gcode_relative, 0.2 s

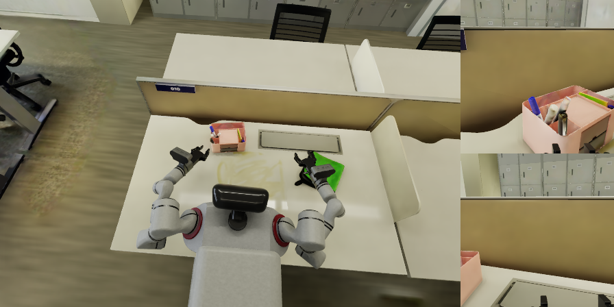R 429 -316 160, 92 29 -27, 30 -95 0, 63. L 430 187 130, 83 -41 -37, -44 -90 1, 33. Camera -191 26 1203, 49 2 -87, 8 -100 2

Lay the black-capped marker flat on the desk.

T2 G91 G1 X18.5 Y-11.5 Z-0.4 A-5.1 B-4.8 C0.8 S32.3
